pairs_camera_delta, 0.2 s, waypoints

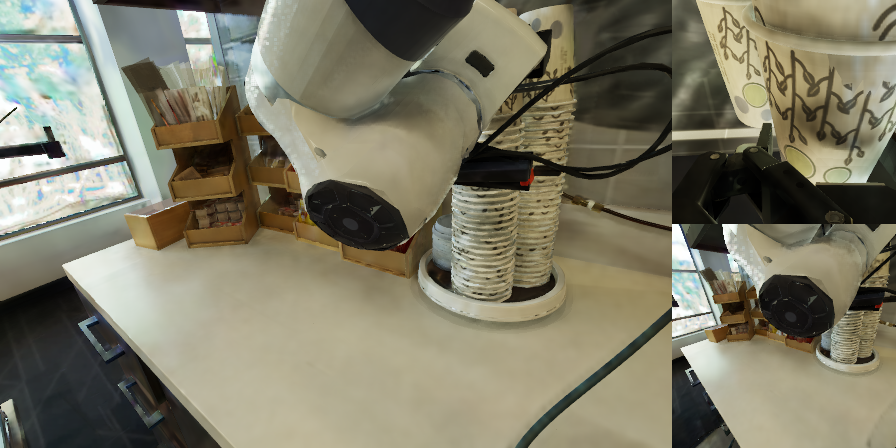R 188 -224 403, 52 -65 56, -80 -14 58, 75. Camera 338, -12 -92 -38

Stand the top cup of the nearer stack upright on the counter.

position x=+0 y=+9 z=+4 rotation rx=-0.1 ry=-0.1 rz=-0.1 grip=-7
